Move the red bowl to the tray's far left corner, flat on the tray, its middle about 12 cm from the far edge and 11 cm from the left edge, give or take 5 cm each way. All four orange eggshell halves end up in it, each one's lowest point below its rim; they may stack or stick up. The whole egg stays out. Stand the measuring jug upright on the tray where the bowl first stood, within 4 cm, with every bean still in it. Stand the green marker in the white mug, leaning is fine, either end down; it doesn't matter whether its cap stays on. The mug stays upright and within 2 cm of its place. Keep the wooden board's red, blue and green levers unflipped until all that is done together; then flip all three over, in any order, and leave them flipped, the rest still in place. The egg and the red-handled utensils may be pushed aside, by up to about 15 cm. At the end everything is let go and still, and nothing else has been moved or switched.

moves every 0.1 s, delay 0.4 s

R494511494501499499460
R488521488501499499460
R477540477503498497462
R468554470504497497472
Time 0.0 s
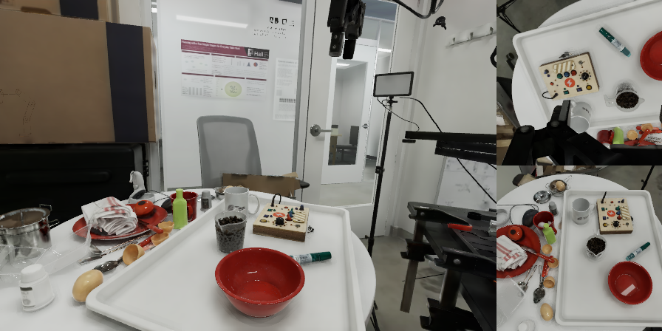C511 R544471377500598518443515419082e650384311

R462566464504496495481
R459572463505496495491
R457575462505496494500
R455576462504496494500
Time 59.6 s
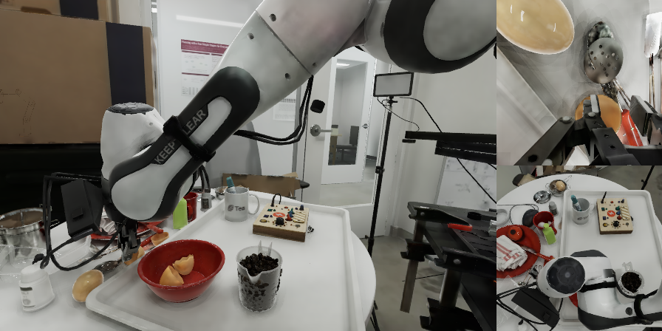C511 R429577377475593528442462572032e547466330

hold
R500501498
R500500498
hold
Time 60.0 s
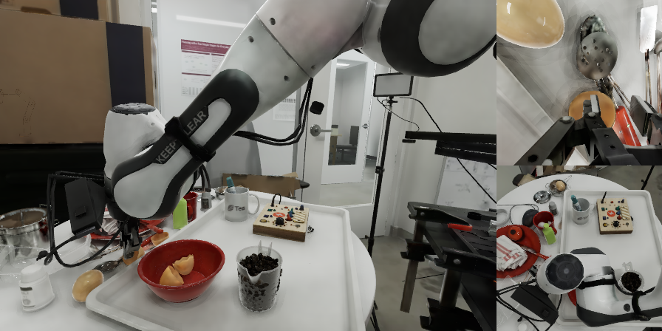C511 R429577379475593529442462572032e547467331

hold
hold
hold
R501500500500500500468
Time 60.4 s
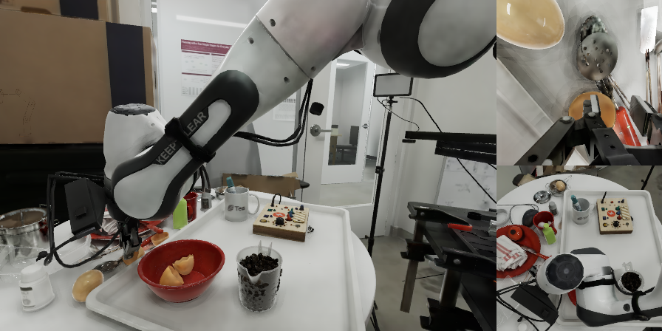C511 R429577379475593528442462572032e547467331

R501500500500500500468
R501500500500500500470
R501500500500500500480
R501500500500500500489
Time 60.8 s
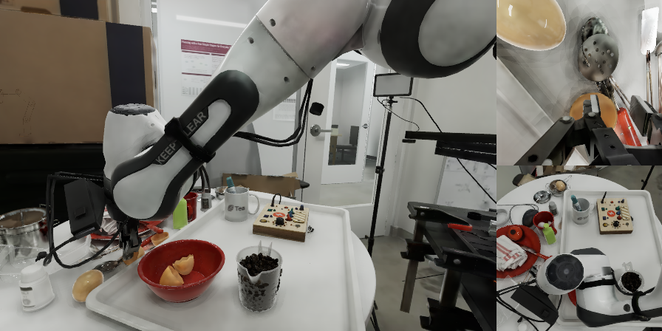C511 R429577378475593528442462573031e547467331

R501500500500500499491
R501500500500500499491
R502487503500500499491
R503474506
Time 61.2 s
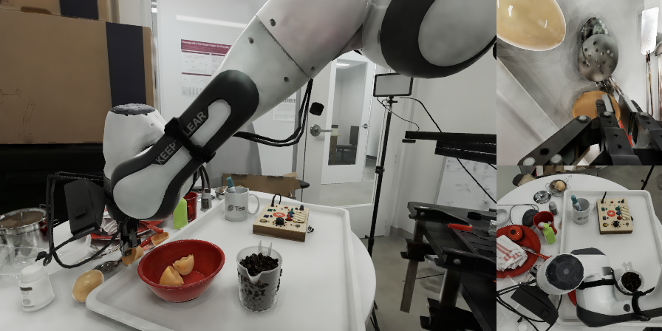C511 R429577378475593528442462573009e547467331

R508459508
R514449508
R523453501
R531461493500498498491
R535474485500490494491
R536483482501482491492
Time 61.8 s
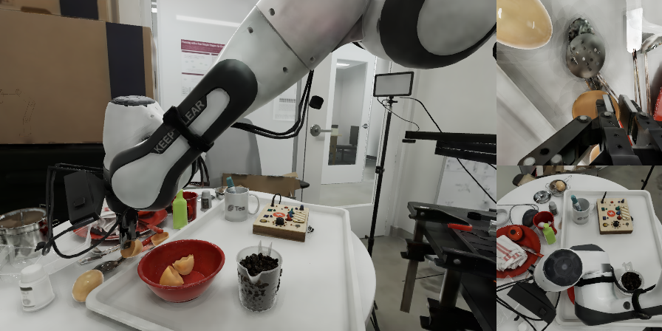C511 R428572380474592528444462573008e547463331

R545487476501469486492
R552488472502459483492
R564489463500450481492
R574489456499445480492
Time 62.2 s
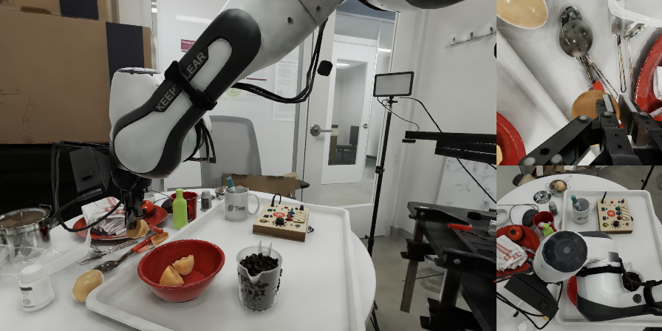C511 R433562380476593527440464571008e547449330

R577490454497443482492
R577491455496443483492
R565492464495450487492
R554493474496456490492
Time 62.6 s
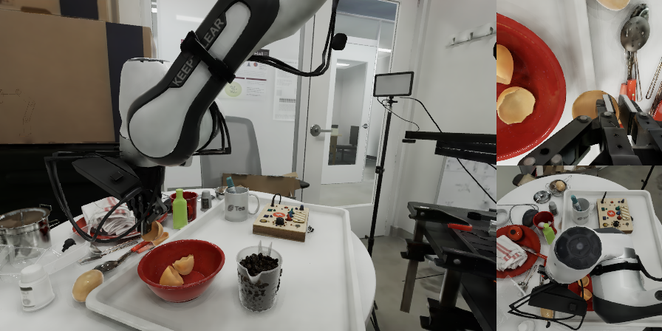C511 R445561372483597519412477542008e550437330

R542495483497469493492
R534496488499478495492
R531502489500487497492
R530507488501492498492
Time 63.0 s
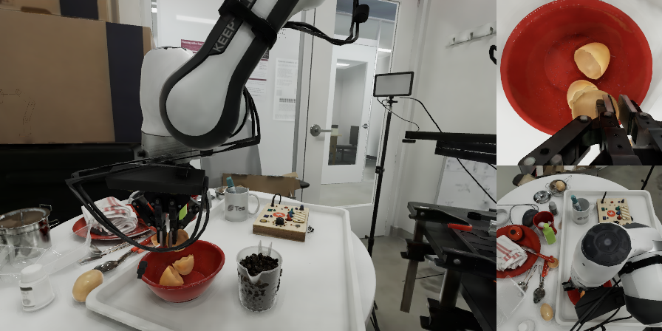C511 R462561359493599508401493491008e556424334

R524515491501495500492
R517522496501496501492
R511525500502497501492
R506528502502497501492
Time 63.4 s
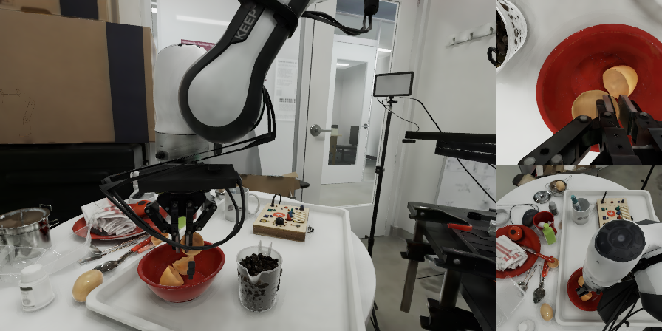C511 R469561355496600503404497472008e558420337

R503522503502497501492
R501515503502497501492
R499508504502497501492
R497504504502497502492
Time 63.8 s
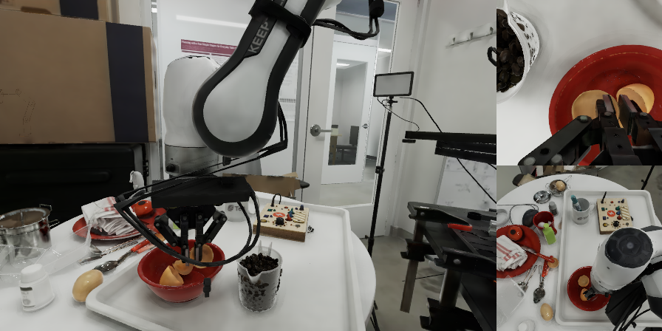C511 R474566352498600502404498471008e558420336

R497503504502497502492
R498503504502497502492
R500504504502498501492
R501503504
